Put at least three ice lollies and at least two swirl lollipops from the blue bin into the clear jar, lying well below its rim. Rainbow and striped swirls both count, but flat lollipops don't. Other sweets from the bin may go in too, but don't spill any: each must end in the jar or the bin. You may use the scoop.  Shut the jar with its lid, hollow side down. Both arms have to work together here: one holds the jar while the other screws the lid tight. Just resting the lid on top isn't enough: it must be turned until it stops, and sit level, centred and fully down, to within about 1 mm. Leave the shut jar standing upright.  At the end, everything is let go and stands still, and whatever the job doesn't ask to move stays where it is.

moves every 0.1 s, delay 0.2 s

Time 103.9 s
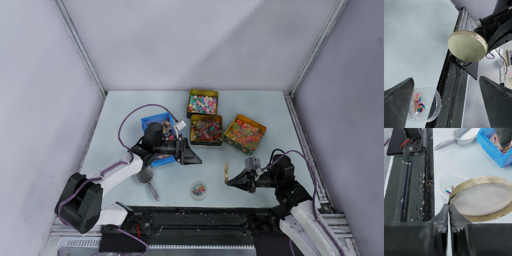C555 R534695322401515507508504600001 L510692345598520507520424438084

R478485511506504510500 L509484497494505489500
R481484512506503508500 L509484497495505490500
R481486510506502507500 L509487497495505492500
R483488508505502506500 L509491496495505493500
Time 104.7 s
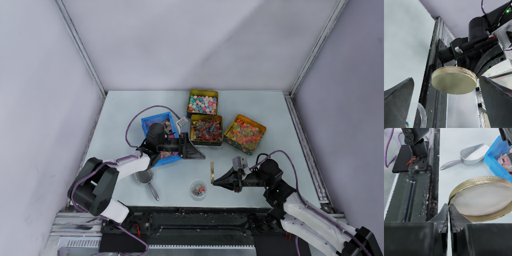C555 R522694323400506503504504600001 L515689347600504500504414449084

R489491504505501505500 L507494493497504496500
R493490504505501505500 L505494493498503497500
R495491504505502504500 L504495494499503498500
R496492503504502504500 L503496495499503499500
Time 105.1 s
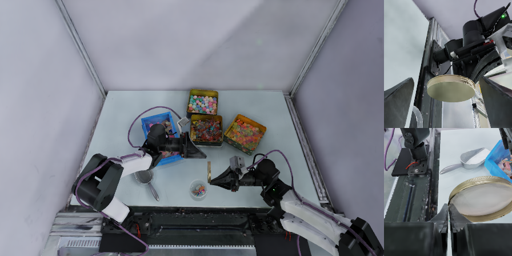C555 R519694323400504503503504600001 L516689347600501498500412452084

R496493503504502503500 L503497495
R497493502504501503500 L503497495
R497494502503501503500 L503497496
R498496502502501502500 L502497498
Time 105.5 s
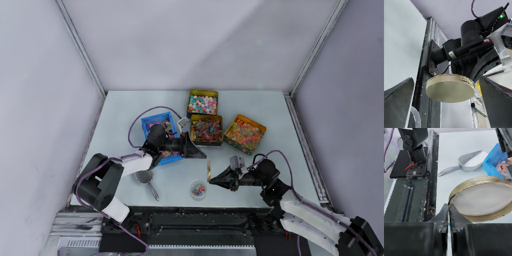C555 R519693324400502504504502600001 L516688346600500497498412452084

R499498501 L501498500
L501498501
L501498501
L501497501
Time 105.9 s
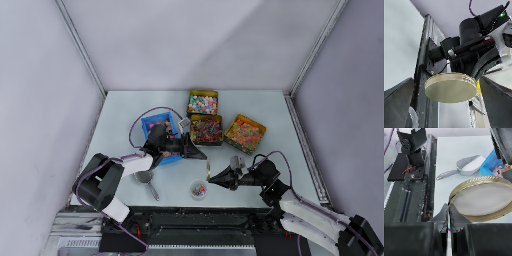C555 R518691324400500505505500600001 L517688345600500495498412453084

L501497501
L500497502
L500497502
L500497502
L500498501
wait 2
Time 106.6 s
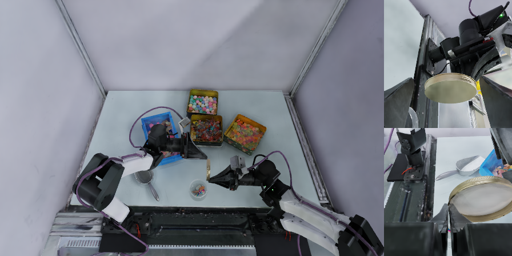C555 R518691324400500505505500600001 L517688345600499495497412453084

hold
L505500496
L509501492500502500500
L510502489
L508504488
L503506491
L500508492
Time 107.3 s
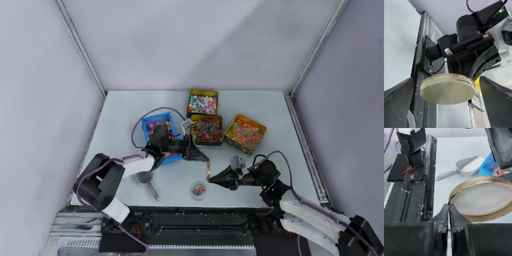C555 R518691324400500505505500600001 L519687342600499492495412453084

L498510492
L498510491
L498508490
L497507489
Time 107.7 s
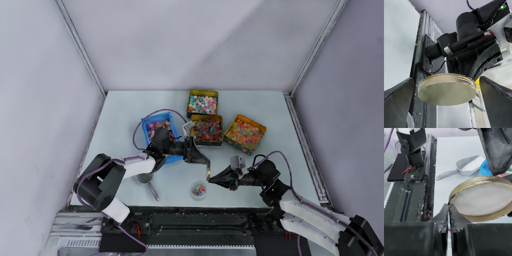C555 R518691324400500505505500600001 L520689340600499492495412453084

L497505491
L497502494
L497501496
L497502497
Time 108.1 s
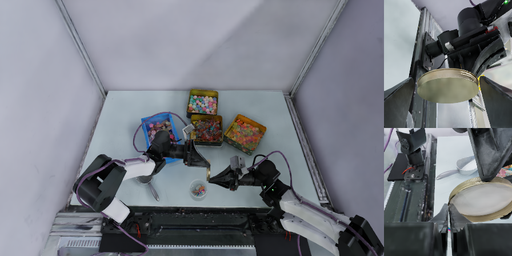C555 R518691324400500505505500600001 L520690338600500492496412453084

L497502496
L497502496
L498502497
L499501498
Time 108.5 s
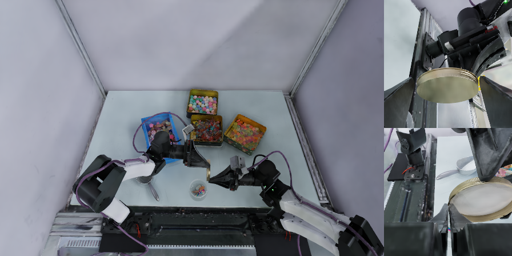C555 R518692324400500505505501600001 L519691338600499493496412453084

hold
hold
hold
hold
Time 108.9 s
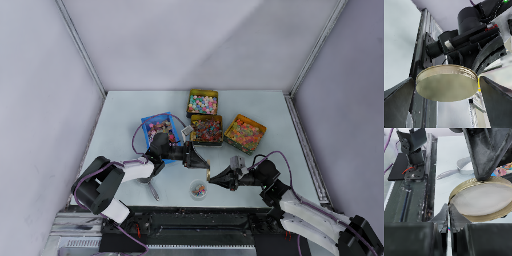C555 R518692324400501504504501600001 L519691337600499494496412453084

L500500500500500501480
L500500500500500501480
L500500500500500501482
L500501500500500501483
L500501500500500501483
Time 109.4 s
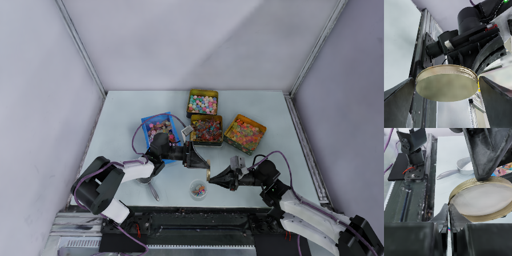C555 R518692324400500504504501600001 L519691337600499494497412453083

hold
R500500501500500500526
R500500501500500500526
R500500501500500500522
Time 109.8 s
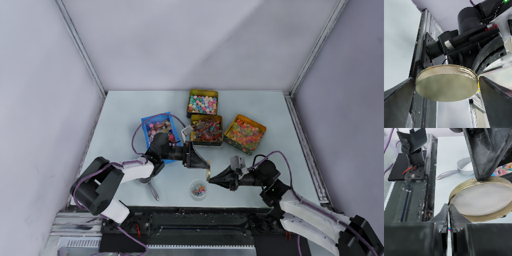C555 R518691324400500504504500600002 L519691337600500494497412453083

R500500500
R510500500
R521500499
R523504498499505498540 L493499501499499501490
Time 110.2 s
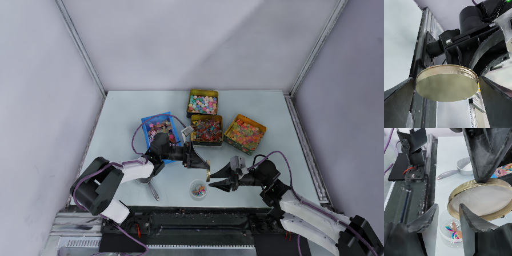C555 R518691324400500504504500600026 L519691337600501494498412453083

R519511493497507496540 L485499502498497503490
R507521489493512492540 L484500502494492509490
R500530492490517490520 L485504501491489514490
R497535497489524488516 L489511500487485519490
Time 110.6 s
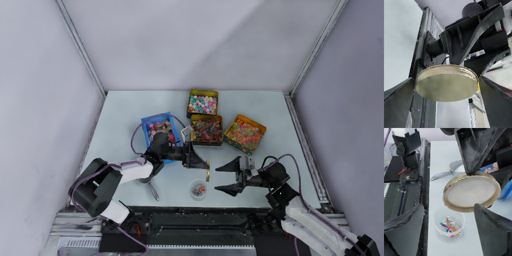C555 R524688323401497511511496599069 L517690337600502496500412453083

R498538506489529486506 L492517502484483522490
R501538513490534485500 L494519505483482523490
R504535517492536486500 L494518505484481524490
R506531519493538487500 L493517506484481524490
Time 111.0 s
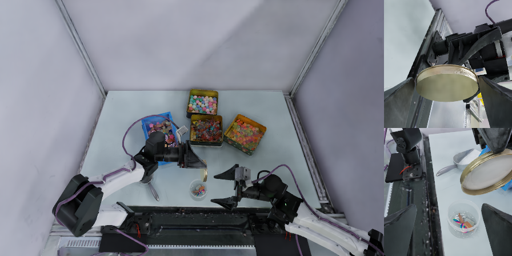C555 R521694316403506523523503597084 L514690336598518508520409463083

R507527520494539488500 L492516505484480524490
R507522520495539489500 L491515505484480524490
R506514518497538492500 L490515504484479523490
R504503516498537496500 L490514504484479523490
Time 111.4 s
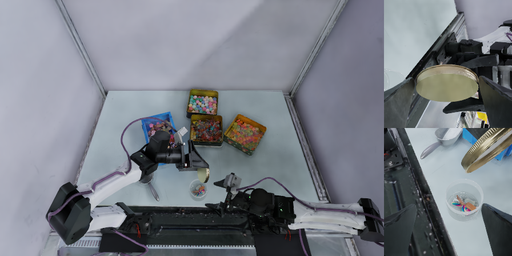C555 R520705316412521542544504590084 L513692336591537518541412476083

R502498513498536499500 L489513504484478523490
R502502511499535500500 L489511504484478522490
R502506510499533500500 L489513504484478523490
R502516509501529501500 L488518504483478524490
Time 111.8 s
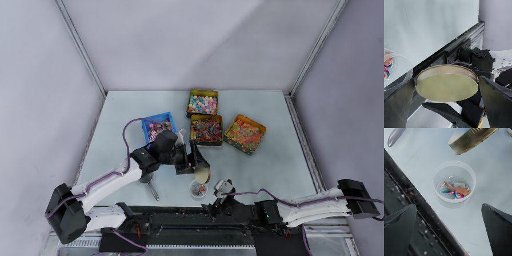C555 R519712316430533564567499574084 L512692335578557526560420494083

R502522508503526502500 L488519503483478524490
R501528508505523505500 L487518503484477524490
R498528507507521507500 L486516502484477524490
R491519509509520510500 L486515502484477524490
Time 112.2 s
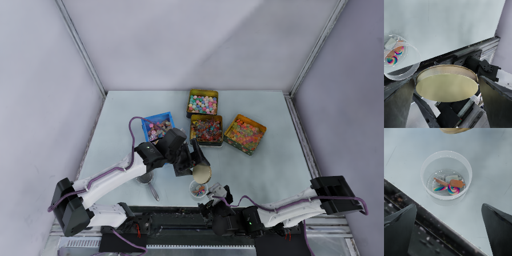C555 R519721317449537578583496556084 L511694335560574529574434514083

R483509510511519513500 L485515501484477524490
R477500512513519515500 L484516500485477524490
R477497513515519514500 L483515498485478525490
R485493511513515511500 L483515498485478525490
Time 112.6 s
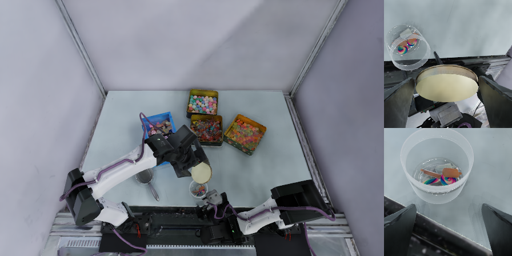C555 R517733319463532587591492541084 L511695336540588527581452534083

R495490509510510507500 L482514498485478525490
R505487508508506504500 L481515496485478525490
R506488507507504501500 L480514495485478525490
R506489506507504499500 L483517492486477521490
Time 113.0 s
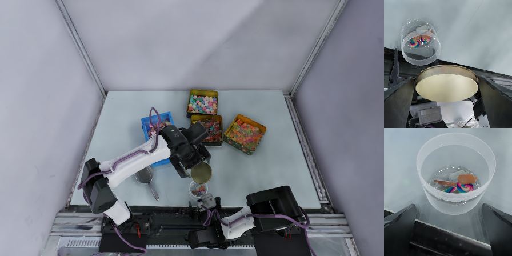C555 R511734320470523593595500530084 L510697336516597519580476555083

R506490506506503499500 L486520491487476516490
R505491505506503499500 L487518491490481512490
R502492503504502499500 L491517492492483508490
R501495502 L494517493493486505490
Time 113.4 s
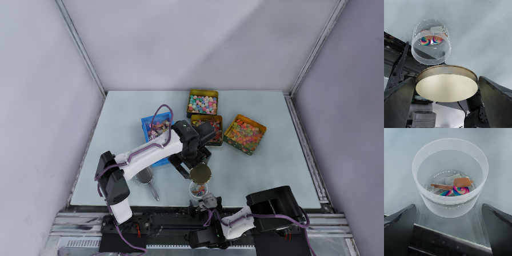C555 R512733321472520594596500529084 L509699336502599511573491568083

R499497501 L495519492492487504490
R499498500 L496521492492488503490
L498519493493488502490
L499518494494488501490
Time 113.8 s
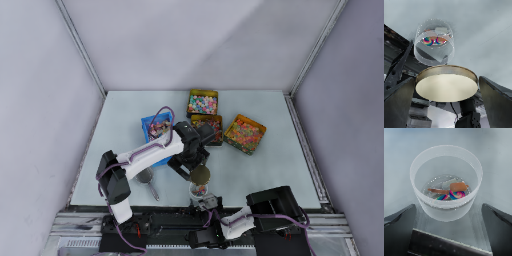C555 R513732322474517595596498527084 L508702334498600507565496576083

L499515496495489501490
L498512497496491501490
L497508497497494501490
L496507497497495502490
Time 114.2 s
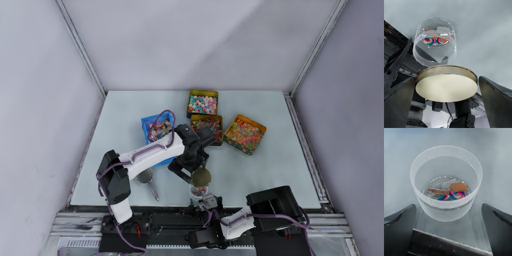C555 R513732322474517595596497527084 L509705334500600504559497581083

L495506497497496502490
L495506497497496503490
L495505497498497503490
L496504498498498502490
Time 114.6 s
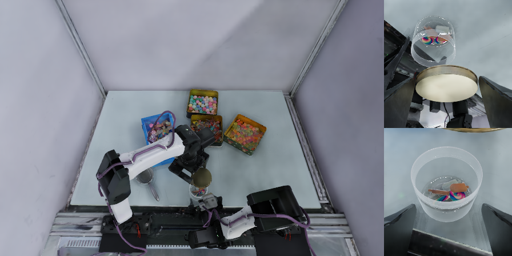C555 R513731322474517595596498527084 L510706334500600504558497582083

L496503498
L496502499
L498501499
L498501499
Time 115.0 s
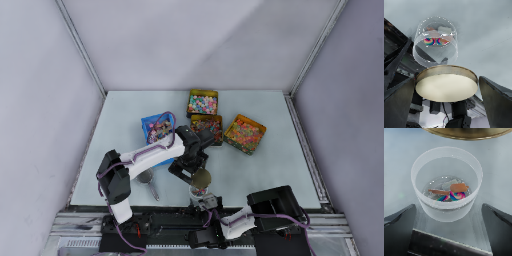C555 R513731322474517595596498527084 L509707333499600502556499583083

L498501499
hold
hold
hold
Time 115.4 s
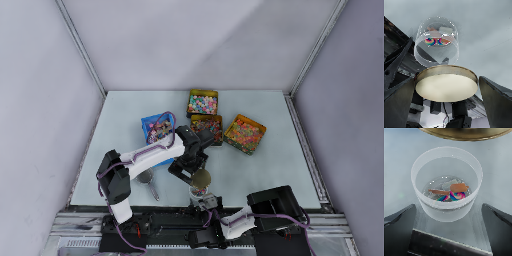C555 R513731322474517595596498527084 L509707333498600502556499583083

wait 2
R498504503501501501500 L500505499
R496506506502503501500 L499509497
R494508509504504501500 L499513496
R495511512505505500500 L501513496
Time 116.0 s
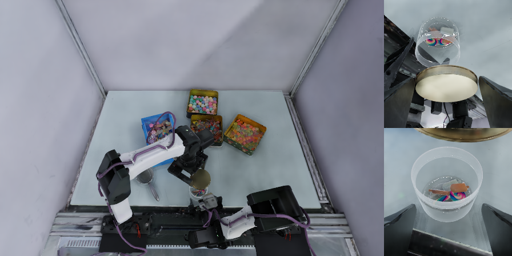C555 R512731322474517595596500527084 L508708332497600501556501583083

R498510510505504499500 L505507499503500497490
R499506510506503499500 L507505500503500496490
R500502509506503500500 L507503501504499496490
R501503510506503499500 L507503500504500496490
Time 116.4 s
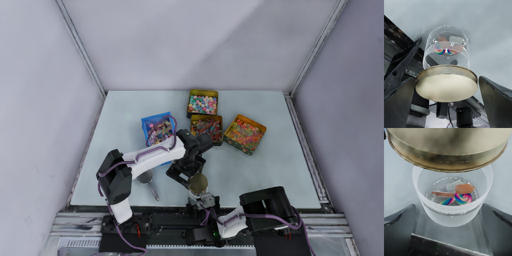C555 R510734324476517596597500525084 L506712331494600499556504583083

R506505511506503498500 L506503499503500496490
R508507511505502497500 L507502499504500495490
R510508511505502496500 L507502499504500495490
R509506509505502496500 L507499499504500495490
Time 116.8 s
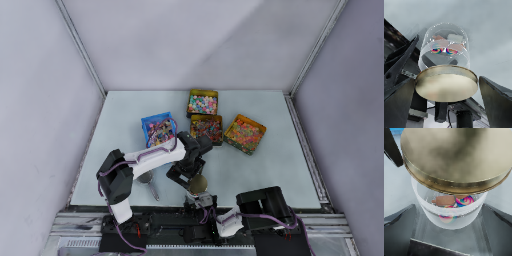C555 R508734325476514596597503524084 L506715330493600498555505583083

R508505506504502497500 L508495500504501495490
R509505505503502496500 L508493501504501495490
R510505504503502496500 L508492501504501495490
R511506505503502496500 L507492501504501495490
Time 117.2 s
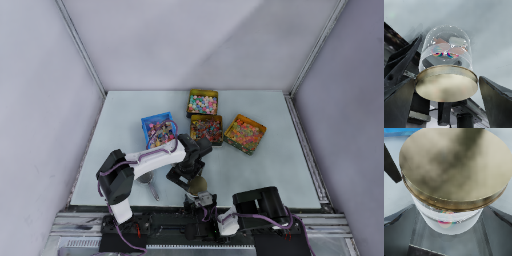C555 R507734327475512596597503525084 L506717330494600499555505583083

R511506505503502496500 L507492501504501495490
R511506504503502496500 L506493501503500496490
R507503503502502497500 L504496501502500498490
R504501501
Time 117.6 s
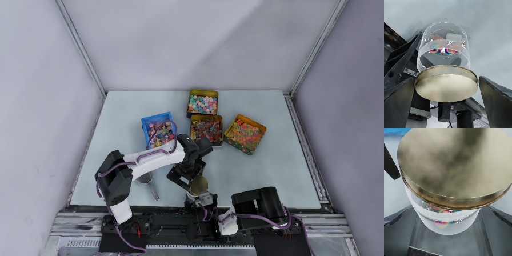C555 R509735327476511596597500524084 L507715330497600501556501583083

R502500501
hold
hold
hold
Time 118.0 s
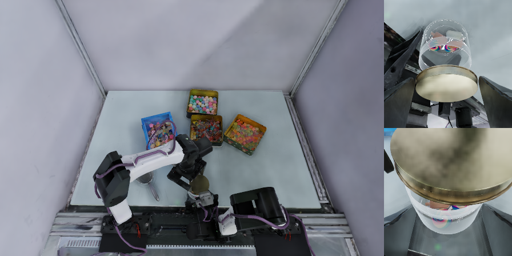C555 R510735328478510597597499523084 L508715330498600502556499583083

hold
hold
hold
R499500499500500501485
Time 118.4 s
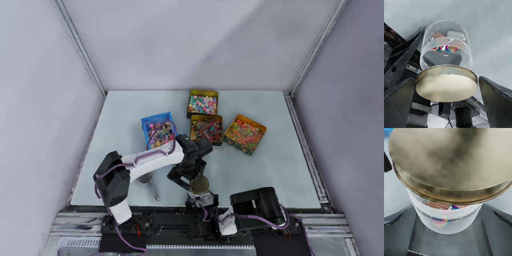C555 R510735328478511597597497523084 L508715330498600502556499583083

R498500499500500501485
R498500499500500501489
R498500499500500501491
R498500499500500501491
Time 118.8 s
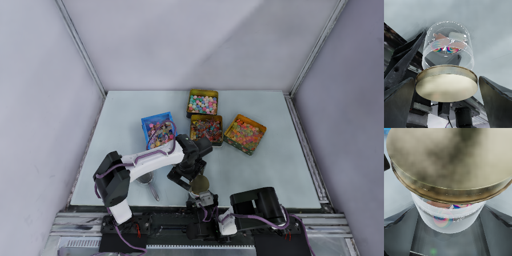C555 R511735328478511597597497522079 L508715330498600502556499583083

R498500499500500501491
R498500499
R498500499
R498500499
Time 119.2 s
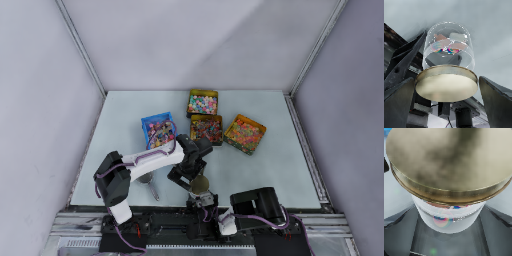C555 R511735328479510597598498522079 L508715330498600501556500583083

R498500499
hold
hold
R499500500499499500514
R500500500499499500507
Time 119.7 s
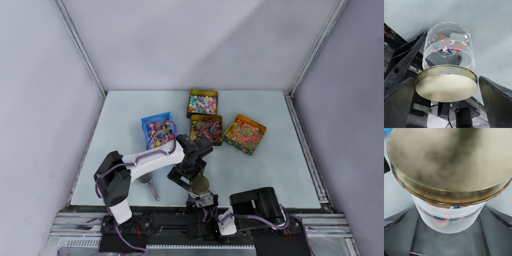C555 R511735328479510597598498522079 L508715330498600501556500583083

R500500500499499500506
hold
R499500501
R499500504
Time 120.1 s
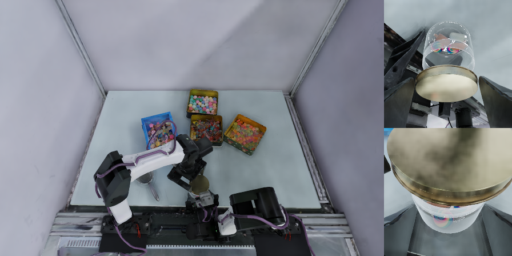C555 R511735328479510597598498522084 L508715330498600502556500583083

R499500506
R501501508
R502503507
R502503504
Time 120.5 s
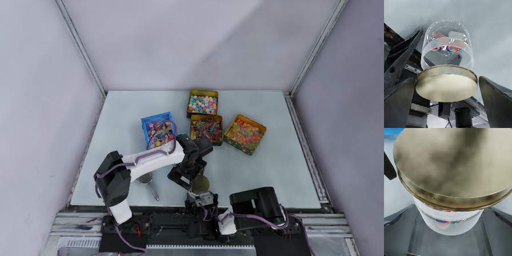C555 R509734329478510597598500522084 L508715330498600502556500583083

R502503502500499498485
R503504501500499498485
R504504501500499497489
R504504501500499497490
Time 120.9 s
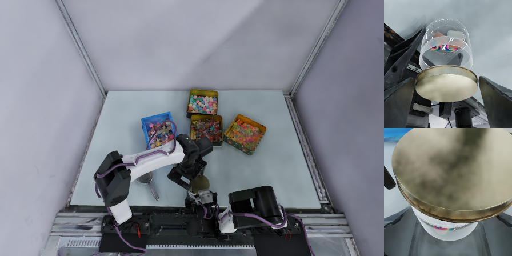C555 R509734330478510597598501522081 L508715330498600502556500583083

R504504501499499497490
R503504501
R503504501
R503504501
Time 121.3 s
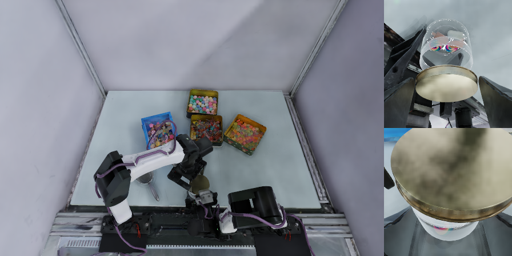C555 R509734330478509597598501522081 L508715330498600502556500583083

R503504501
R503504501
R503504501
R503504501
R503504501
R503504501
R503504501
R503504501
R503504501
R503504501
R503504501 L498505502
R503504501 L497509503499500499490
R503504501 L496512504
R503504501 L496515503
R503504501 L496514503
R503504501 L497514502499501498490
R503504501 L498514502
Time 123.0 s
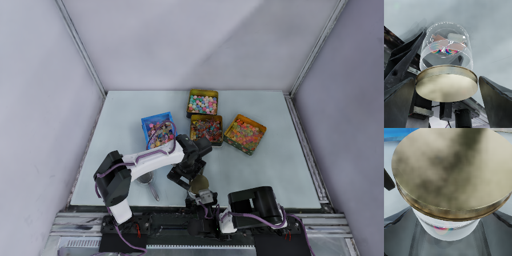C555 R509734330478509597598501522081 L507717331498600501555500583083

R503504501 L497516502
R503504501 L498514502
R503504501 L499511502
R503504501 L499509501
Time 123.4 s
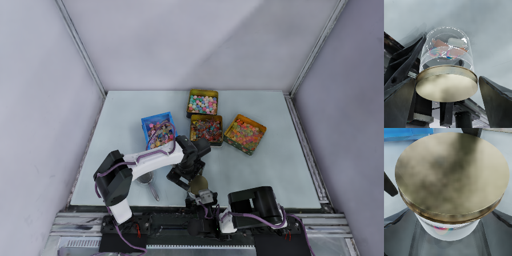C555 R509734330478509597598501522081 L506719331498600501556500583083

R503504501 L498508501
R503504501 L497508500
R503504501 L497508500
R503504501 L498506500
